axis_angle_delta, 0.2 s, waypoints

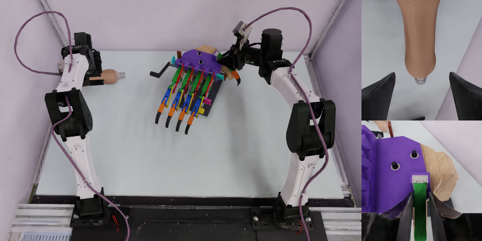R 528 -116 225, 50 83 -25, 86 -52 0, 22. L 566 388 97, 42 25 -87, 87 15 46, 81. Camera -174 18 958, 51 2 -86, 2 -100 -1

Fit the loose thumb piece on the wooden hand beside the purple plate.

right position: 0.0 0.0 0.0; rotation: -0.61 0.67 -0.41 0.7; gripper: 2.2
left position: 0.1 0.1 -0.2; rotation: -0.33 -0.67 -0.67 0.6; gripper: 8.2
